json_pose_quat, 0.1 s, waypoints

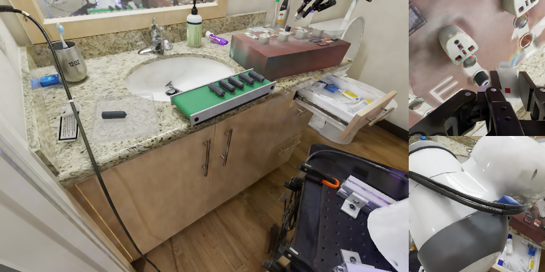R 640 369 179, 5 51 -86, -34 82 46, 23. Camera -309 314 354, 65 30 -70, 45 -89 4
{"arm": {"position": [0.640, 0.369, 0.179], "rotation": [0.068, -0.161, 0.951, 0.254], "gripper": 0.023}}

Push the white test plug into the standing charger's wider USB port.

{"arm": {"position": [0.647, 0.373, 0.179], "rotation": [0.111, -0.238, 0.936, 0.235], "gripper": 0.000}}
